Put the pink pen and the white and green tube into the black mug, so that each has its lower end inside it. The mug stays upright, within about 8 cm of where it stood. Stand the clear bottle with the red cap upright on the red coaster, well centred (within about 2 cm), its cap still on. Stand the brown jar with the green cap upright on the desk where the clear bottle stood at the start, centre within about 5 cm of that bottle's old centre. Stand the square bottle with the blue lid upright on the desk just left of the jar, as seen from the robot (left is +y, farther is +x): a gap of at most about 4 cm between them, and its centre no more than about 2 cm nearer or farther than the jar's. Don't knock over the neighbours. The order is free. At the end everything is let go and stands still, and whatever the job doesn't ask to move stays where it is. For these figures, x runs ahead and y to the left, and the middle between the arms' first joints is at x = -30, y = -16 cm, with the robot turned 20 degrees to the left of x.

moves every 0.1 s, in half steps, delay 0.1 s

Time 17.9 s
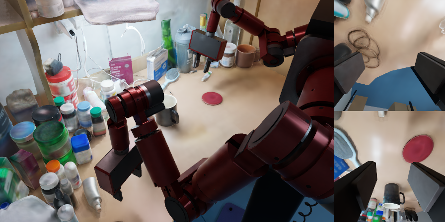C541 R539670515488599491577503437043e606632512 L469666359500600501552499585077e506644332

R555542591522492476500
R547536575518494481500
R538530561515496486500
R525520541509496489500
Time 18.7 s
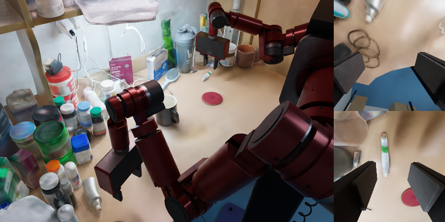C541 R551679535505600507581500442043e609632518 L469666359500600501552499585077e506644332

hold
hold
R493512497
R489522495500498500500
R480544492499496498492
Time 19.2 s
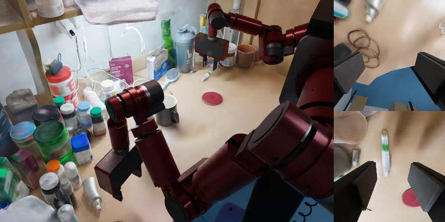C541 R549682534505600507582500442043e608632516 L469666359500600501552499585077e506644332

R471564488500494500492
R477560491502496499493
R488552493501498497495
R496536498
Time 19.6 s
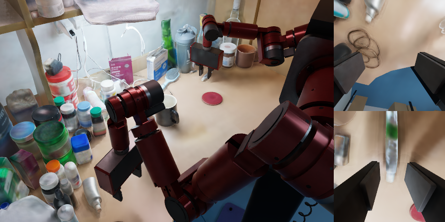C541 R544694533505600507583500444033e606631513 L469666359500600501552499585077e506644332

R500522500
R500510500500500500477
R500502500500500500477
R500500500500500500491
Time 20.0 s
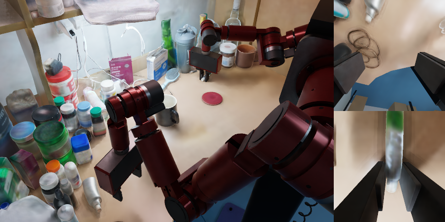C541 R544697533505600507583499445015e606631512 L469666359500600501552499585077e506644332

R500500500500500500495
R500500500500500500495
R500500500500500500495
R499488498500500500507
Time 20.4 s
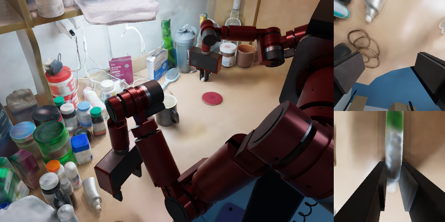C541 R544697533505600507583499445015e606631512 L469666359500600501552499585077e506644332

R498478494
R491452482494504506500
R484432472492508510500
R462426453484514523500
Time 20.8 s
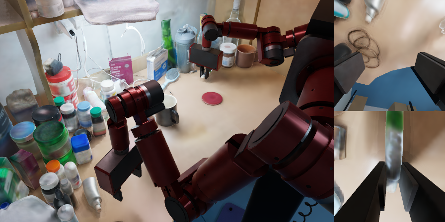C541 R543688529503600504582500442015e606631513 L469666359500600501552499585077e506644332

R442426433473520532500
R429430422468526538500
R423434416467530541500
R424438414464528540500
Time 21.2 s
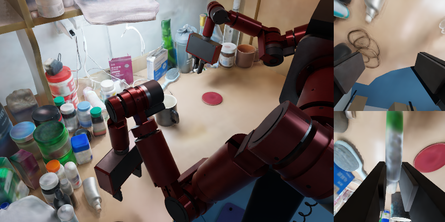C541 R528672513474595485568507427015e606633509 L469666359500600501552499585077e506644332

R423438412463528541500e503528443
R429442418466526539500e505530435
R434446419468524535500
R448456436475520528500
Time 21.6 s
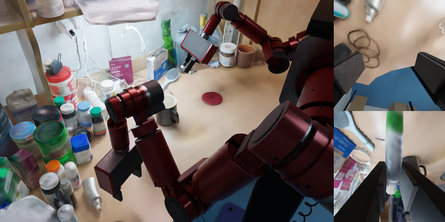C541 R512659497443577471549504413015e608639499 L469666359500600501552499585077e506644332

R460466447479516523500
R474478464485510514500
R485488477491506508500
R492494491496504505500
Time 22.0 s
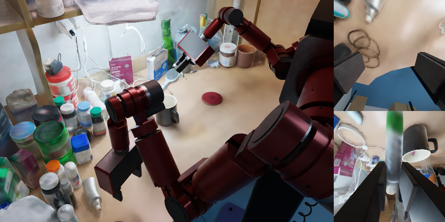C541 R506654489432566469541500409015e609641492 L469666359500600501552499585077e506644332

hold
hold
hold
R494498487497500502500
R486494476497500507500
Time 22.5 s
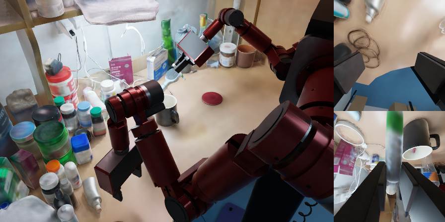C541 R505654488430565469541500409015e610642490 L469666359500600501552499585077e506644332

R473488448493500514500
R462484424490498521500
R456484407488498525500
R451482400487500528500e517508460
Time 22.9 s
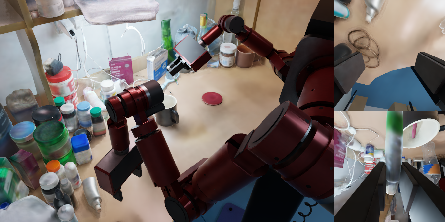C541 R497650474421551465541500409015e611643483 L469666359500600501552499585077e506644332

R461490411489498524500e516508473
R470500429492498520500
R485524455493500512500
R501548476496500505500
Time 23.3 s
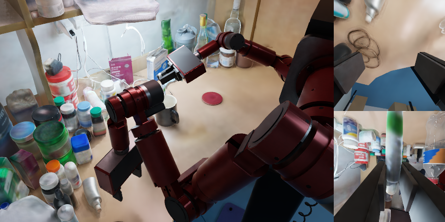C541 R490649459415536462541500409015e615645478 L469666359500600501552499585077e506644332

R511564495e530522516
R518574505e532524527
R519578511
R520572508
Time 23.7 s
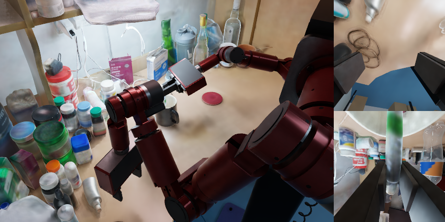C541 R492663459414534461541500409015e620648479 L469666359500600501552499585077e506644332

R513552506
R509534503
R504516502
R503506501e502502511
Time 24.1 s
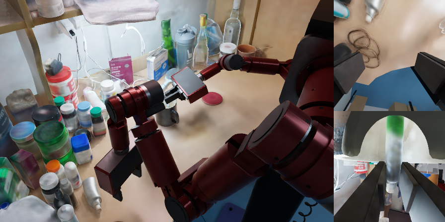C541 R495671460415535462541499409016e623650480 L469666359500600501552499585077e506644332

hold
hold
hold
hold
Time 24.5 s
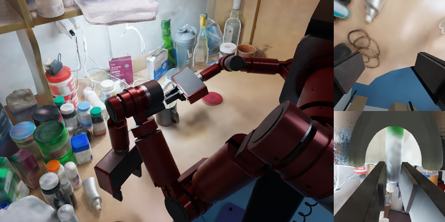C541 R495671460414535462541500409016e623650481 L469666359500600501552499585077e506644332

R500500500500500500520
R500498500500500500520
R500498500500500500508
hold
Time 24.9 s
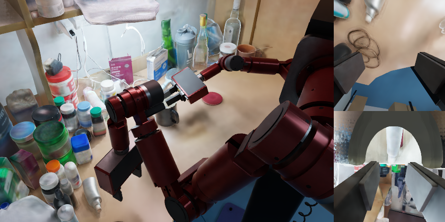C541 R495671460415535462541500409035e623650481 L469666359500600501552499585077e506644332

hold
hold
R505488504 L498496504503508501500
R511478505502498499500 L494492509506516501500
R529458515504496492500 L487482520511536502500
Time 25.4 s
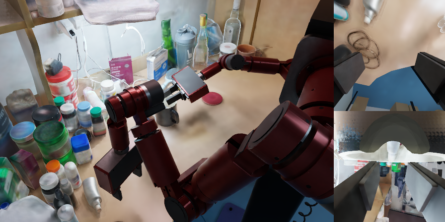C541 R496668460415535461542500409035e623651482 L468665360500600503558498582077e505643331

R545440525508496487500 L484472530518554505500
R567446547518494476508 L479462538523568506500
R584462562523490466508 L478456546528576506500
R594478577527488461511 L478452550532580505500
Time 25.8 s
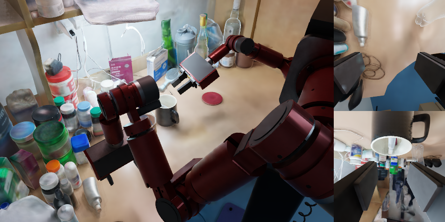C541 R511659469427556461547501412043e622650488 L465658369503598520590489542077e499638328

R599494585531486456508 L480448554537584505500
R600498587530486459510 L484444559543582500500
R600500587526488464508 L487442561547578498500
R604506585523490466510e489484541 L498438566551574493500
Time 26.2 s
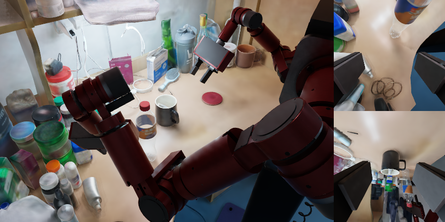C541 R534660486453583470557502418059e617646502 L462647382523587543596487475077e490628327

R604508582523490466508e495488532 L506434570555572485500
R597508575521490470508 L515436569555560478493
R592508574518490473506 L522438567553548475493
R577508559515494478506 L526448557545534473495
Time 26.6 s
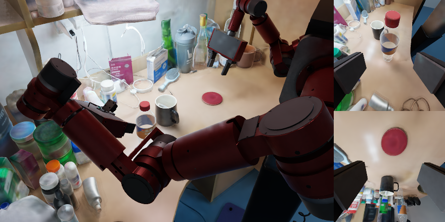C541 R556662502477595481564500423072e617643509 L466635396557560556572496431072e484613332

R562508547512496482505 L525456548535524472500
R540506531508496487500 L519472533523516480500
R524504518504498492500 L513480520514508488500
R510500508 L506490508506504494500
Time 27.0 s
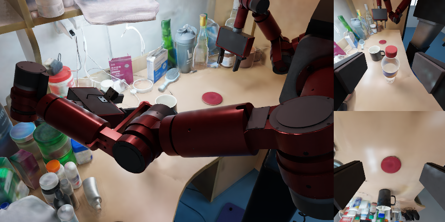C541 R565664510487598487565498424077e619643513 L470628404572540557562500422070e481600338

L499496503e497480502
hold
Le503514498
Le504520499
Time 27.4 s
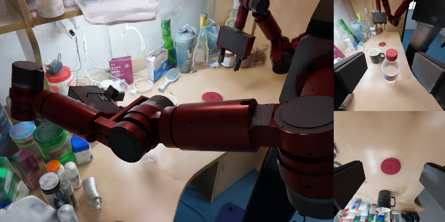C541 R565664510487598487565498424077e619643514 L470628404573539557562500421070e480595339

Le504522499
Le504522499
Le504522499
Le504522499
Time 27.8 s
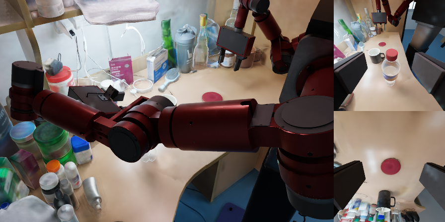C541 R565664510487598487565498424077e619643514 L470628404573539557562500421070e480595339

Le504524499
L508504504e507548493
L514510507e512566492
L529526515500500500488
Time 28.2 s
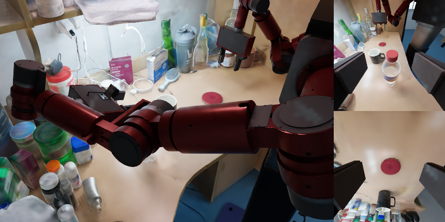C541 R565664510487598487565498424077e619643514 L471629405572539557562500421070e481601338

L541532523500500500488
L545534525502500499491
L541530526502500499494
L529520519
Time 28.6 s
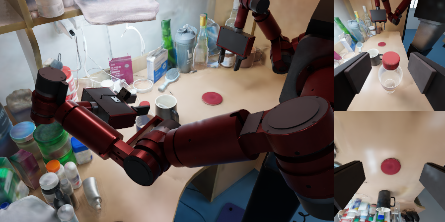C541 R565664510487598487565498424077e619643514 L479634410572539557562501422055e486615338

L519510511
L509504506499500498472
L504502502500500500472
L503500501500500500487
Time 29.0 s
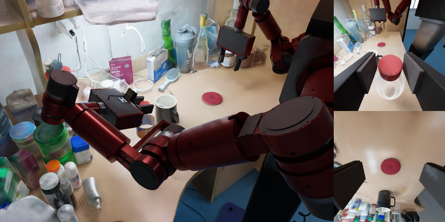C541 R565664510487598487565498424077e619643514 L481636411572539557562501422031e488619339

hold
hold
hold
L504488502500500500507
L508476504
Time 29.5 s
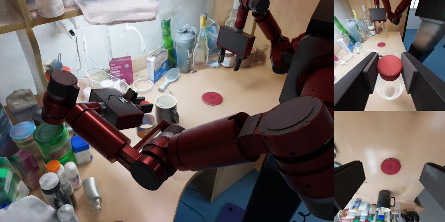C541 R565664510487598487565498424077e619643514 L482635412572539557562500422031e488620340

L527468516
L548464526500496500500
L577480540500492500500
L596496552500490500500
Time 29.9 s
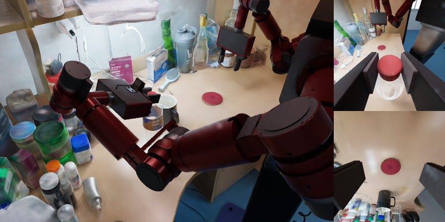C541 R565664510487598487565498424077e619643514 L491628417570539560565500424031e494626342

L608502558502490499500
L612500561503490501500
L607500568502488499500
L602500574502488499500
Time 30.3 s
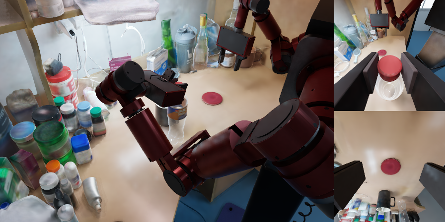C541 R565664510487598487565498424077e619643514 L513628431564539566572500431031e509638349

L594498581500490500500e581522554
L587498589500490500500e575512556
L579494599502490499500
L573498603502490499500
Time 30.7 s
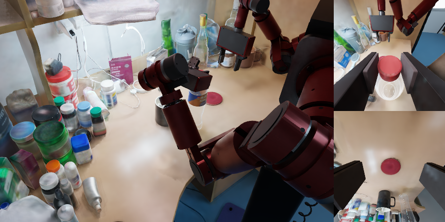C541 R565664510487598487565498424077e619643514 L530629450557540572578500438031e523641359

L563498607502490499500
L555498610501490497500e516476539
L550498613499492498500e501468538
L547502611499492503500
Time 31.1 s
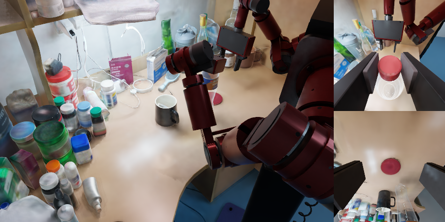C541 R565664510487598487565498424077e619643514 L541629474551539577583499445031e530637368

L544498603501490502500
L542498597500492500500e500452540
L532512570e482464524
L518530546499498503500
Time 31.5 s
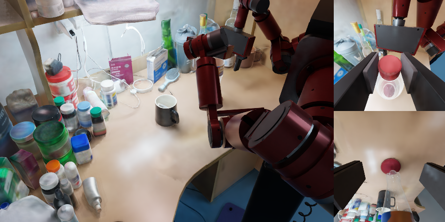C541 R565664510487598487565498424077e619643514 L549630493547539580586500449031e531629376

L511528524
L507520510e477496494
L502510503e471498493
L494508499
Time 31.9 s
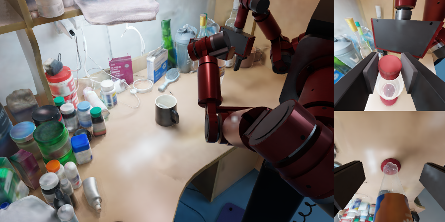C541 R565664510487598487565498424077e619643514 L551634497546538580587500450031e529627377

hold
hold
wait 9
L499502498500500500525
L499500498500500500525
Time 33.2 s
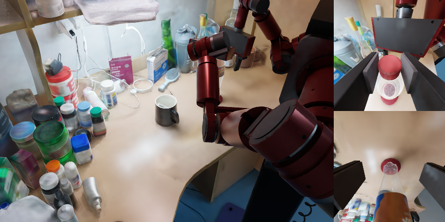C541 R565664510487598487565498424077e619643514 L551634497546539580587500450044e528627376

L500500500500500500512
Le483496497
Le483496497
hold
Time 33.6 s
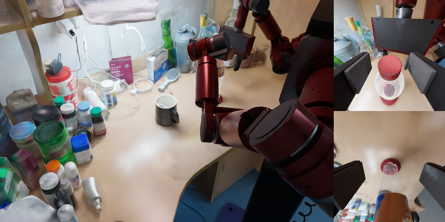C541 R565664510487598487565498424077e619643514 L551634497546539580587500450056e527627376

hold
hold
hold
hold
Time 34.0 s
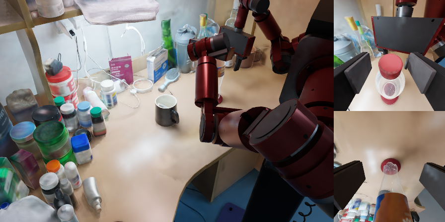C541 R565664510487598487565498424077e619643514 L551634497546539580587500450056e526627376

hold
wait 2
L493494490
L490488481500498500500
L467482462496492501500
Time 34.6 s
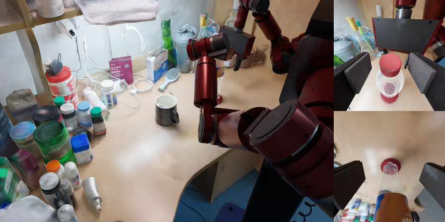C541 R565664510487598487565498424077e619643514 L550633495545539580587500451056e524628374

L449480445494488499500e457522461
L417498442490480499500e455526453
L392518444484472501500
L382524448486466500500
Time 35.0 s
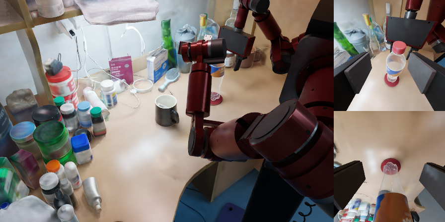C541 R565664510487598487565498424077e619643514 L533631483534545583593496464056e518633366

L379532451484464501500
L379536448483462499500
L379532448483464499500
L381534447483466499500
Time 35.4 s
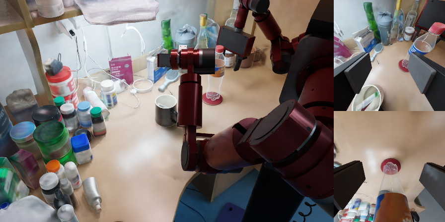C541 R565664510487598487565498424077e619643514 L508639472511556582599492492056e513636359

L381534447484464498500
L382536444484466498500
L383536443483466499500
L383536443483466499500e487496487
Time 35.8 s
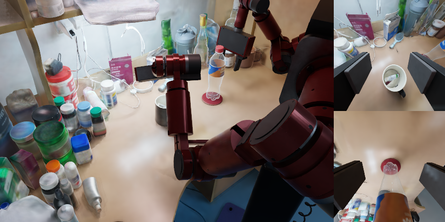C541 R565664510487598487565498424077e619643514 L482646461491566575598492519056e509636354

L385536442483466499500
L387536441484466498506
L387536441486468500506
L393534443486470500500
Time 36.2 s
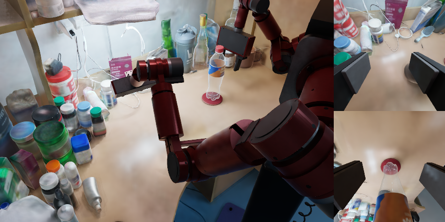C541 R565664510487598487565498424077e619643514 L458654448474574562590495543062e505634352

L401530448486472500500
L416524457488476500500
L430520462490480499500
L455514475494488499500
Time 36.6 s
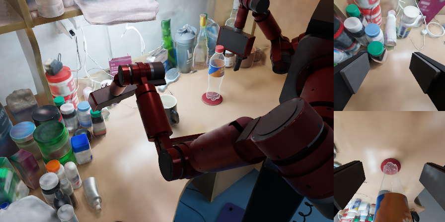C541 R565664510487598487565498424077e619643514 L440660438464579549581499559062e501630352

L471508485497492499500
L488504493
hold
hold
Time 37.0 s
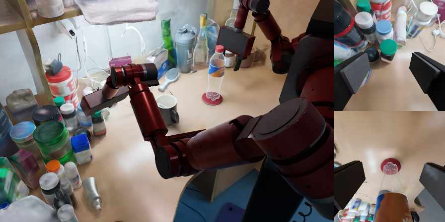C541 R565664510487598487565498424077e619643514 L437661437463580547578500562062e499628352

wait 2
L492510510
L483520518
L470534531
L462546544
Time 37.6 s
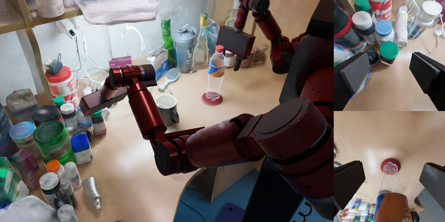C541 R565664510487598487565498424077e619643514 L433666441463580547578500562062e499625354

L473536532
L486522519
L494510509498500501474
L499500503498502501474
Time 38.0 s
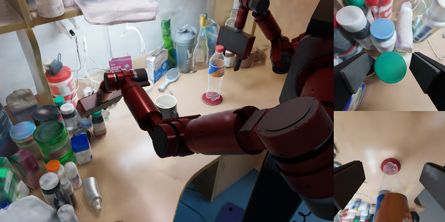C541 R565664510487598487565498424077e619643514 L429671445463580547578500562048e498619359

L500500500500500500488
L499500498500500500494
L500500500500500500494
L500500500500500500494
L500500500500500500504
hold
L503486498500500500506
L508474494
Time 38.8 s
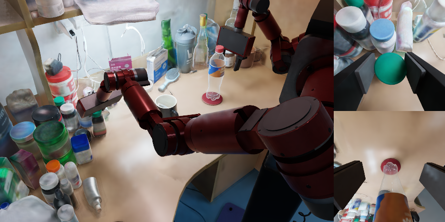C541 R565664510487598487565498424077e619643514 L429670445463580547579500562042e498620359

L529468479500494500500
L549466465500490500500
L579482446503486501500
L601496428503480501500
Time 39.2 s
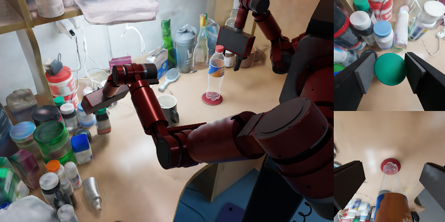C541 R565664510487598487565498424077e619643514 L439663438459580544574501568042e504630354

L616512421501476497500
L620512421501476497500
L616514426502478499500
L611516429500480500500
